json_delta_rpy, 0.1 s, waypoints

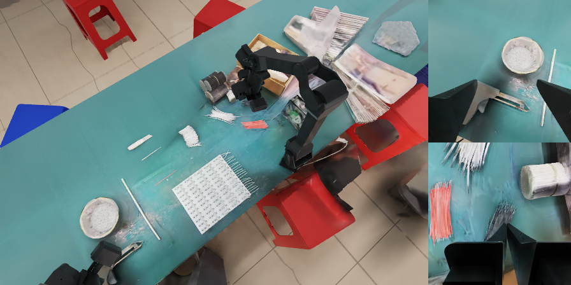R 276 -456 37, 1 -1 -100, 77 -64 1, 0. L 361 314 162, 59 0 -81, 1 -100 1, 86. Camera 150 3 785, 18 -27 -95, -84 -55 -1

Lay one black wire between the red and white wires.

{"right": {"position": {"x": 16.3, "y": 50.5, "z": 32.4}, "rotation": {"roll": -0.1, "pitch": -0.1, "yaw": -0.1}}, "left": {"position": {"x": 0.1, "y": 0.2, "z": 0.3}, "rotation": {"roll": -0.4, "pitch": 0.2, "yaw": -0.5}, "grip": 1.00}}
